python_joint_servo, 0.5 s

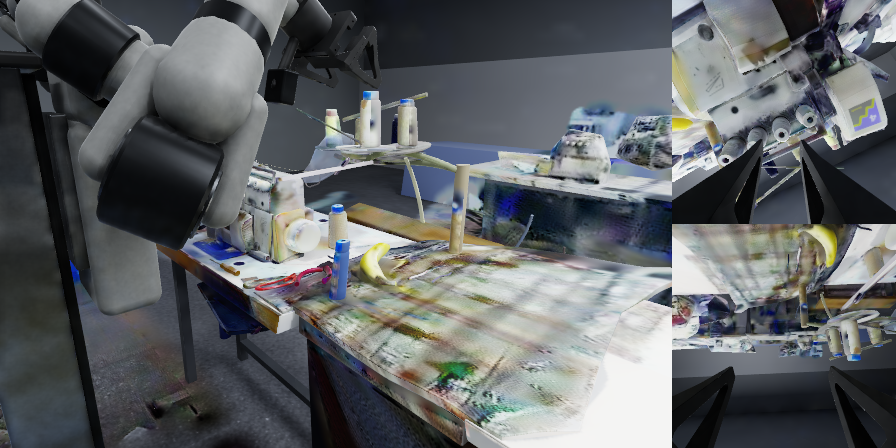R joints 38 70 117 -141 21 -68 -85, 275 -252 416, 78 2 -62, 0 100 4, 89. L joints -91 88 -126 -139 -121 -5 -53, 314 227 211, 83 17 -52, 11 88 46, 34. Camera -171 -732 388, 63 73 -28, 76 -65 0
right.servo_j([0.659, 1.226, 2.039, -2.469, 0.364, -1.190, -1.477])
right.gripper.move(0.089)
left.servo_j([-1.583, 1.542, -2.190, -2.433, -2.103, -0.082, -0.919])
left.gripper.move(0.034)

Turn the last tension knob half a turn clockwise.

left.servo_j([-1.278, 1.663, -2.122, -2.424, -1.507, 0.662, -0.409])
left.gripper.move(0.035)
